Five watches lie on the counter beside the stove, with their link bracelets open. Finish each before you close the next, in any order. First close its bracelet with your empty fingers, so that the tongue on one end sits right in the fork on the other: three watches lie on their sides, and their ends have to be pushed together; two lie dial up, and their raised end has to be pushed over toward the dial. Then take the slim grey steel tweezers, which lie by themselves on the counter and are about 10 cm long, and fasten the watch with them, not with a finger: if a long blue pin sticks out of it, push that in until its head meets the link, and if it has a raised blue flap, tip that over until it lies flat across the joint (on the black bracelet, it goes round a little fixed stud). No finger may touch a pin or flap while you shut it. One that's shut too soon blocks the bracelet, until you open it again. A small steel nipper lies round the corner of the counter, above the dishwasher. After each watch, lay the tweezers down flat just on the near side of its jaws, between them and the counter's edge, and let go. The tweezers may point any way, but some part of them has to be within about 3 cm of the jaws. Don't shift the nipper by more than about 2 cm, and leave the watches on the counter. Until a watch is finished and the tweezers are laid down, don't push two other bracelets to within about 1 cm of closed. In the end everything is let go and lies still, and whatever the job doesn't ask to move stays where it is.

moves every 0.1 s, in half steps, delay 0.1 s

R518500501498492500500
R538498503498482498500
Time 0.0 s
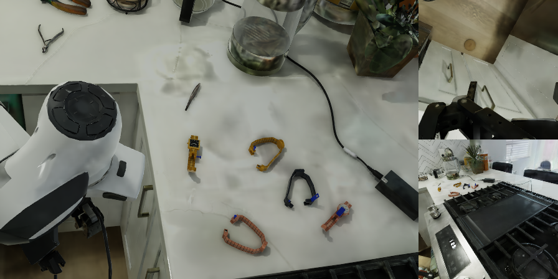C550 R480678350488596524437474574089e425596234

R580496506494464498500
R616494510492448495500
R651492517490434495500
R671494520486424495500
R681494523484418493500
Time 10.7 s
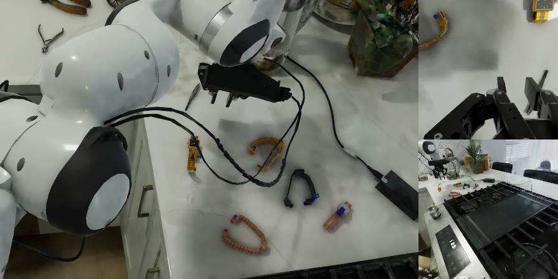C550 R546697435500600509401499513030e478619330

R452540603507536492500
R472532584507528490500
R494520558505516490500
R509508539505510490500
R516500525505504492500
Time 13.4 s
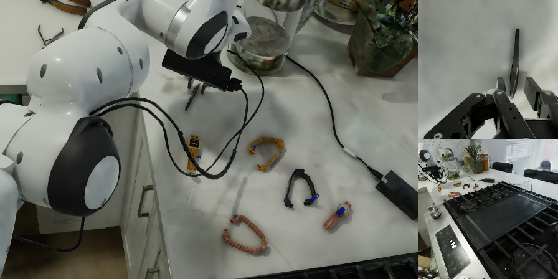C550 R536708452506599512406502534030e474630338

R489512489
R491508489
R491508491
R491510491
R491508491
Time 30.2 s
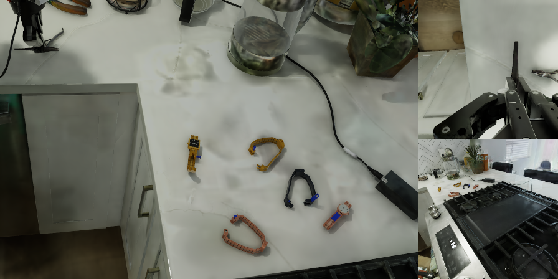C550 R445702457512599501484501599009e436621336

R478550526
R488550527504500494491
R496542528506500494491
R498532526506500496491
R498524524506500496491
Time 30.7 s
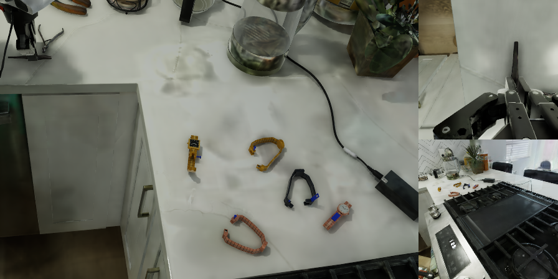C550 R441709457512599500483502599009e435624338

R498520522504500496491
R499516520
R499512520506500496491
R499508520506500496491
R499508520506502496491
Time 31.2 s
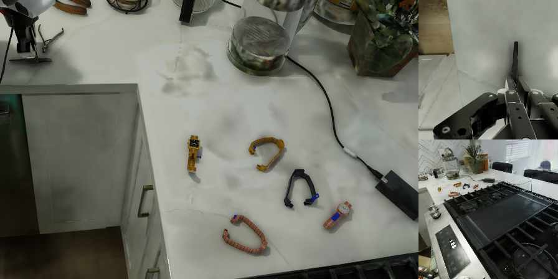C550 R441711457513599500483502599009e434625338

R499508518
R499508518
R499508516504500498514
R499506512502500498514
R501502508502500498514
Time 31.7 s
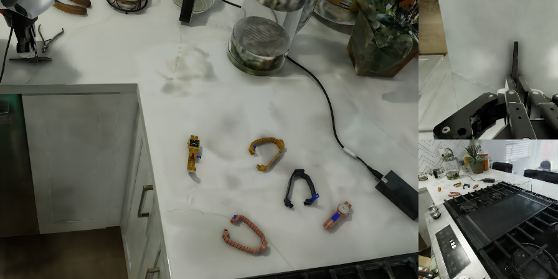C550 R441712459513599502483500599013e434626339

R502500506500500498506
R504498504
R502498504
hold
hold
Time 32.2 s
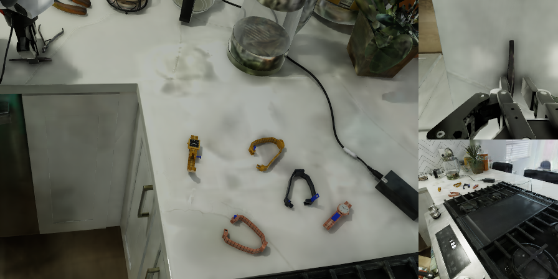C550 R441712460514599503483500599023e434627339

R500498496
R498498494
R498498494
R499498492
R498498494
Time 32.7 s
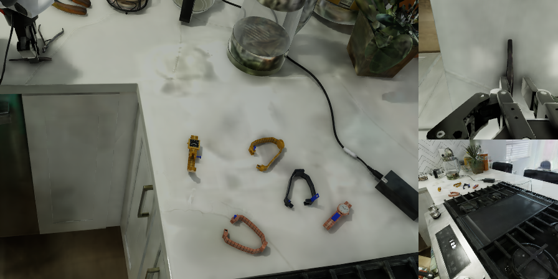C550 R441712461514599503483500599023e434627339

R500500496
hold
hold
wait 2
R498476498
R498452498
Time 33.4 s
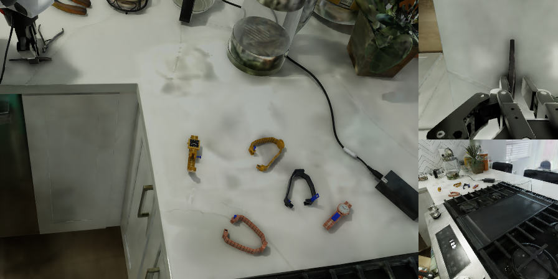C550 R441712460514599502483500599023e434627339

R517418485500502502540
R534390468500506502540
R573406433500512504540
R603430403500516506540
R625466377497520508535
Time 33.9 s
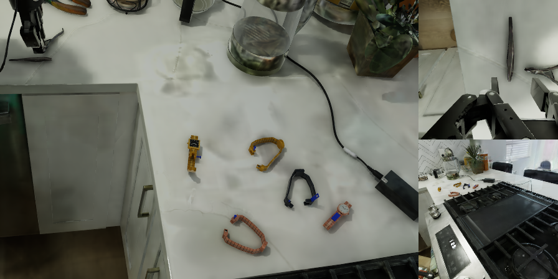C550 R447699458515599502487500599049e436621336

R632492363499520508526
R628504359501518508517
R623508358503518508509
R617506358503516508500
R614504360505516508500
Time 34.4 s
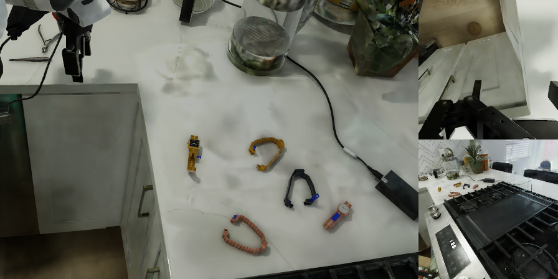C550 R475696438512599497504502600080e443605324

R614502364507514509500
R614500366507514509500
R614500368507512509500
R614500372508512507500
R615500376510512507500
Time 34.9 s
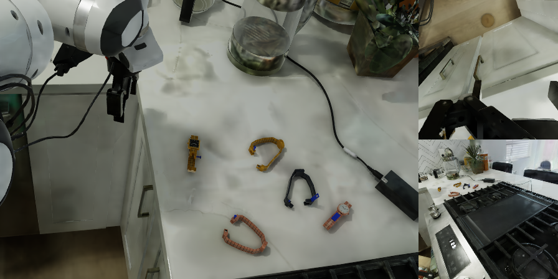C550 R500696415508600495520503598080e452595311

R615500378510512507500
R615500380510512505500
R615500382510512505500
R615504384510510505500
R615508386510510503500
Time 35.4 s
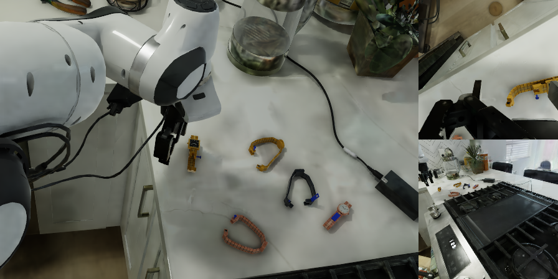C550 R523696395504600495533503594080e459591302

R614514390510512503500
R612520396510512503500
R597524411510510505500
R586528426512508505500
R568528449510506503500
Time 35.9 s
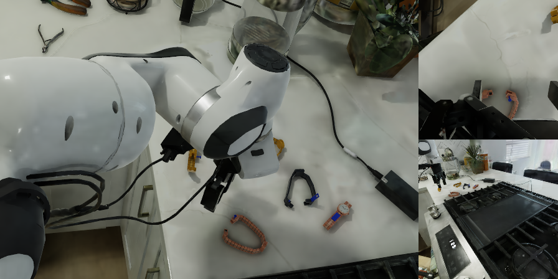C550 R547697372501600495545504589080e464590297

R555530464510502501500
R533526486508498499500
R518522501506496498500
R507516509506494496500
R505512510506494496500
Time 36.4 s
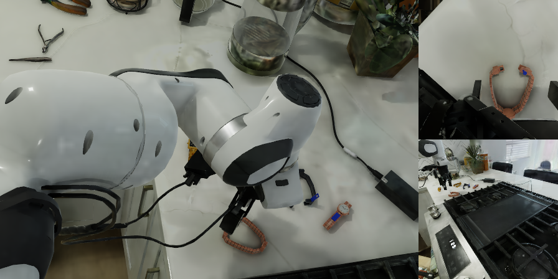C550 R556700363499600497550503587080e467591298

R503510510506494496500
R503508510506494498500
R499510508506494498500
R500508504
R498506500
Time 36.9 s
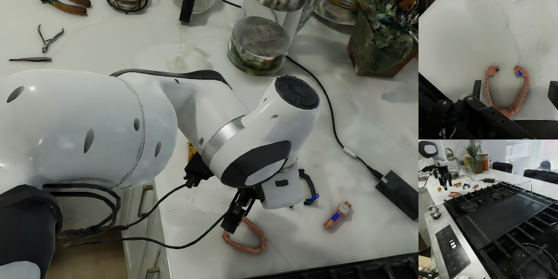C550 R557701365500600499548501588080e467591298

hold
hold
hold
R498496500
R498496500
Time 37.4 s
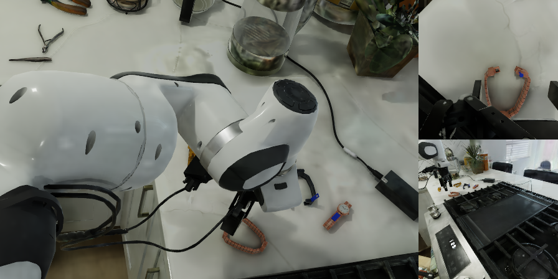C550 R557702365501600500547500588080e467591298

R498496502
R498496502
R498496500
R498496500
R498496500
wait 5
R496518496498506502500
R494532494498510502500
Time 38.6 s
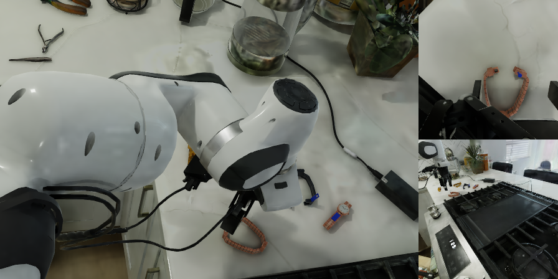C550 R557702365501600500547499588080e467591298

R496542496498510502500
R502546498500508500500
R508542503498506498500
R510536505498506496500
R512530505498504496500
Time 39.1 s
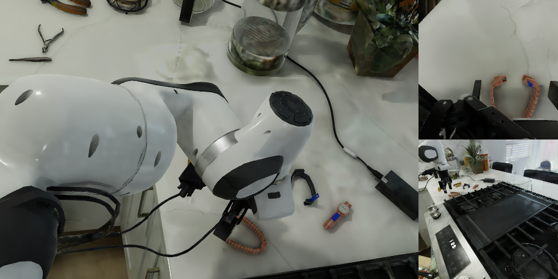C550 R555706363498600501549500587080e467591298

R512526505
R514524505
R514524505
R514526505
R514526503
